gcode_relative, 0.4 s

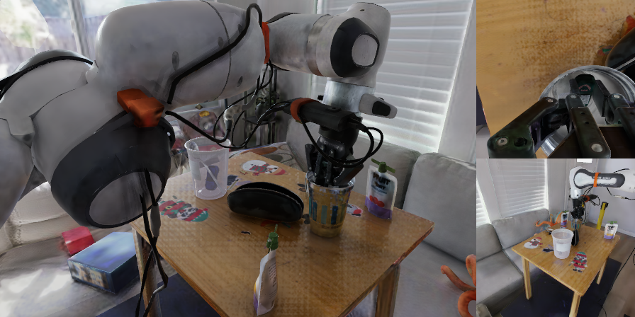R 651 -166 96, -21 6 -98, 27 96 0, 22. Camera 118 -456 411, 66 65 -38, 70 -71 -2

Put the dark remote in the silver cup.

G91 G1 X0.3 Y-0.2 Z0.3 A0.1 B0.3 C0.2 S36.9
